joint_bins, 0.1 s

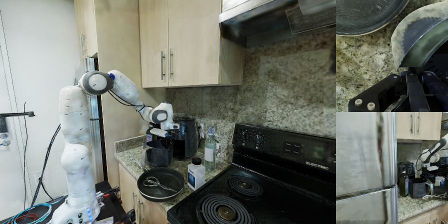R joints -9 2 9 -130 -1 133 -8, 522 -7 127, 0 0 -100, -11 99 0, 6. Camera -48 -737 549, 62 77 -15, 78 -62 -1

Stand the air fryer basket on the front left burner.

128 127 128 127 129 128 127 0
